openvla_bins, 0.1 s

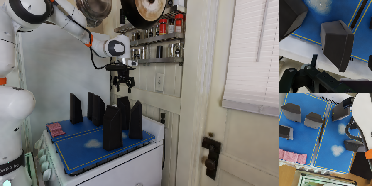R -103 -3 937, -1 98 22, -87 -12 48, 87. Camera 444, 3 -98 -17

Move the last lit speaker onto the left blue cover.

128 128 128 128 128 128 254
